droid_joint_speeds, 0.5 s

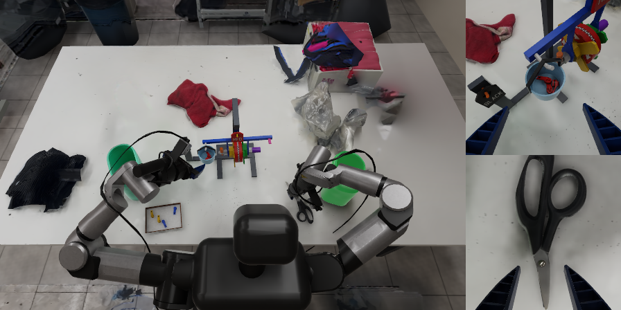R joints -111 -82 99 -117 75 -71 -59, 339 -226 32, 1 0 -100, -41 91 0, 51. L joints -23 94 17 -127 101 63 79, 401 197 234, 61 -48 -63, -62 -79 0, 89. Camera -125 43 1157, 51 0 -86, -1 -100 -1

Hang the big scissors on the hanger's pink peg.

[0.07, 0.04, 0.04, 0.00, 0.08, 0.08, 0.03, 0.51, 0.00, 0.00, 0.00, 0.00, 0.00, 0.00, 0.00, 0.12]
